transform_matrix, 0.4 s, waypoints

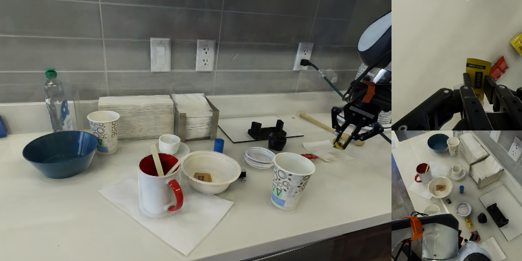R 411 -236 96, 16 12 -98, 94 28 19, 21. Camera 219 495 407, 67 -60 -44, -64 -76 7
matrix: -0.296 0.941 0.162 0.411 0.953 0.280 0.119 -0.236 0.067 0.189 -0.980 0.096; gripper: 0.021

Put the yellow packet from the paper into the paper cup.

matrix: -0.271 0.957 -0.100 0.415 0.790 0.280 0.546 -0.127 0.550 0.068 -0.832 0.187; gripper: 0.006
